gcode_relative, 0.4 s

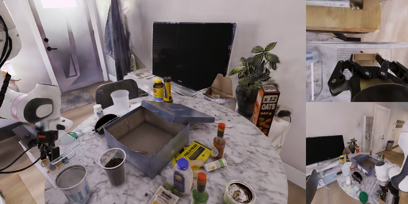R 236 277 38, -34 -2 -94, -4 100 0, 87. Camera 160 -420 578, 66 59 -47, 64 -77 -7

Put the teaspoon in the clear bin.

G91 G1 X5.9 Y2.3 Z72.6 A-0.1 B-0.3 C-1.3 S86.3
